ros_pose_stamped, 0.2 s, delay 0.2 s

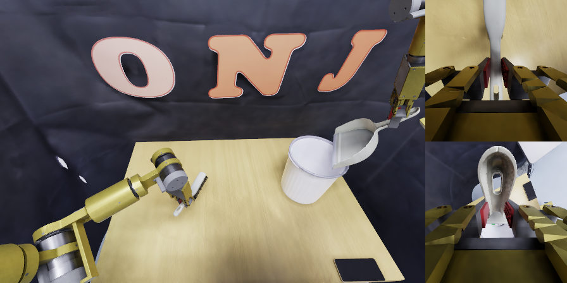R 579 -594 500, -6 -25 -97, -91 41 -5, 25. L 480 115 140, 14 -6 -99, -42 -91 -1, 18. Base. Camera 58 -1 912, 71 0 -70, 0 -100 0
right_pose: {position: {x: 0.5794, y: -0.5937, z: 0.4997}, orientation: {x: 0.537, y: -0.834, z: 0.088, w: 0.095}}
right_gripper: {position: 0.0251}
left_pose: {position: {x: 0.4804, y: 0.1149, z: 0.1399}, orientation: {x: 0.974, y: -0.214, z: 0.077, w: 0.012}}
left_gripper: {position: 0.0181}
base: {forward: 0.0000, left: 0.0000, turn_left: 0.000}

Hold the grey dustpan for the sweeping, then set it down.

right_pose: {position: {x: 0.5966, y: -0.5815, z: 0.4981}, orientation: {x: 0.541, y: -0.832, z: 0.096, w: 0.073}}
right_gripper: {position: 0.0000}
left_pose: {position: {x: 0.4804, y: 0.1150, z: 0.1399}, orientation: {x: 0.974, y: -0.215, z: 0.076, w: 0.012}}
left_gripper: {position: 0.0000}
base: {forward: 0.0000, left: -0.0001, turn_left: -0.003}
